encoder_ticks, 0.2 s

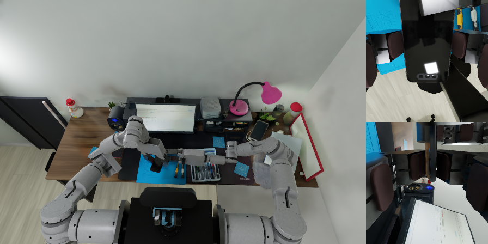R joints -18 77 122 62 -114 -66 -73, 455 113 150, 8 100 -4, 2 3 100, 16. L joints -143 -94 145 -111 -59 125 -75, 404 116 142, -1 -14 -99, -30 -94 13, 67. Camera -104 -39 1334, 57 1 -82, 3 -100 1
1840,2922,3440,2752,746,1301,1212,16,421,973,3692,785,1375,3467,1193,67

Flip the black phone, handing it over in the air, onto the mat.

1840,2922,3440,2751,746,1301,1212,55,421,973,3692,785,1375,3467,1193,66
